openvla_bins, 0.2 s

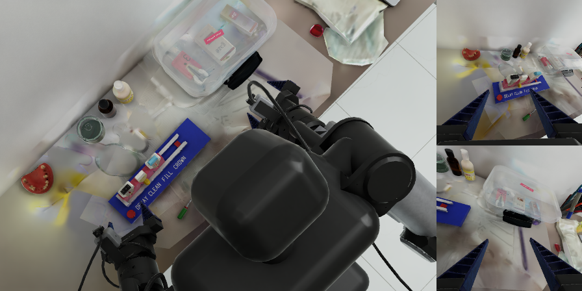R 104 -117 1366, -50 -46 74, 53 -83 -16, 92. L -218 164 1280, -30 -68 67, 81 -55 -19, 92. Camera 1439, 0 -19 -98

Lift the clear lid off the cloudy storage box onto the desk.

133 120 130 139 142 123 220 135 107 122 140 140 131 220
